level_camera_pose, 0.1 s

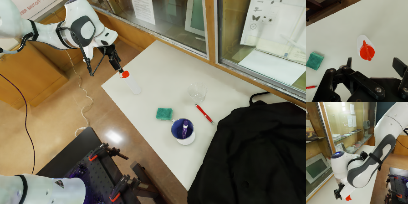R -352 486 619, 0 100 1, -27 -1 96, 88. Camera 703, -27 78 56, 94 33 0
R412622405500600501473499596088

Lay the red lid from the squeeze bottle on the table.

R412627404500600500473499596088
